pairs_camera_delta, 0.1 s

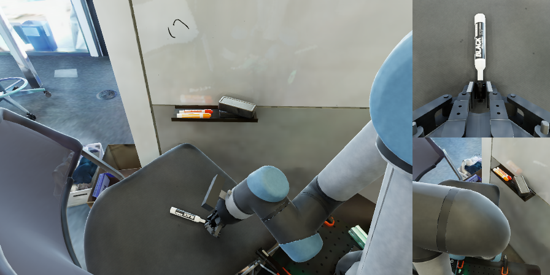R 15 248 695, -41 54 73, 36 -64 68, 17. Camera 648, 0 -73 -68

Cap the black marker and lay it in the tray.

position x=-1 y=-1 z=+0 rotation rx=+0.1 ry=-0.1 rz=+0.0 grip=-16
